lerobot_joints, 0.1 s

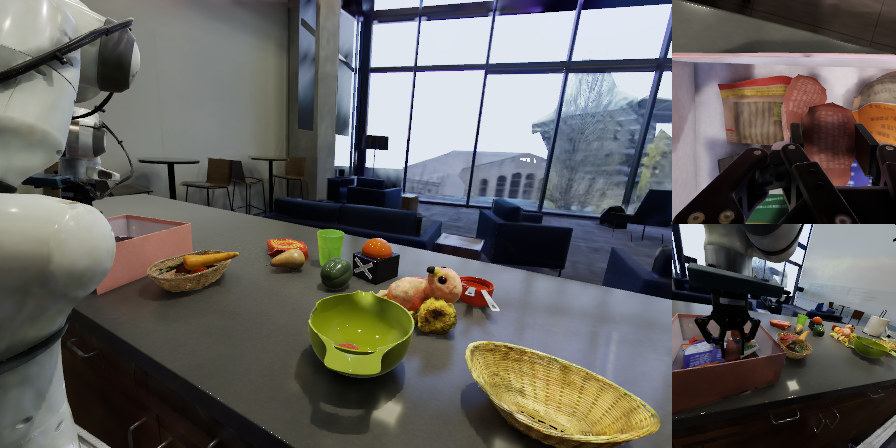R joints 29 28 28 -98 -7 117 53, 356 519 101, -16 -4 -99, -10 100 -2, 42. Camera -127 -444 382, 89 39 -23, 41 -91 4
{"j1.pos": 29.5, "j2.pos": 27.5, "j3.pos": 27.7, "j4.pos": -98.3, "j5.pos": -6.6, "j6.pos": 116.6, "j7.pos": 52.6, "grip.pos": 48}

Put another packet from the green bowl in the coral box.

{"j1.pos": 30.0, "j2.pos": 30.4, "j3.pos": 27.1, "j4.pos": -97.4, "j5.pos": -7.0, "j6.pos": 119.3, "j7.pos": 52.7, "grip.pos": 47}
